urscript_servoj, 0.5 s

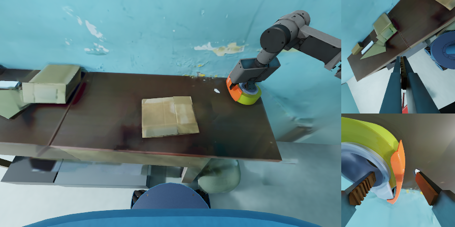R joints 12 70 -59 -96 -80 32, 591 -300 73, 21 3 -98, -13 99 1, 61. L joints -91 13 -111 -124 132 -7, 269 487 389, 46 2 -89, -56 -77 -31, 0. Base. Head 0 57. Camera 149 0 545, 54 0 -84, -1 -100 0
servoj([0.2110, 1.2215, -1.0231, -1.6681, -1.3965, 0.5529]) # right
rq_move(25) # right
servoj([-1.5920, 0.2195, -1.9367, -2.1705, 2.3046, -0.1135]) # left
rq_move(255) # left
set_base([0.000, 0.000, 0.0000])
set_head([-0.0007, 0.9988])

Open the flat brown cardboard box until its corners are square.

servoj([0.2732, 1.2322, -1.0026, -1.6276, -1.4443, 0.5393]) # right
set_base([0.000, 0.000, 0.0007])
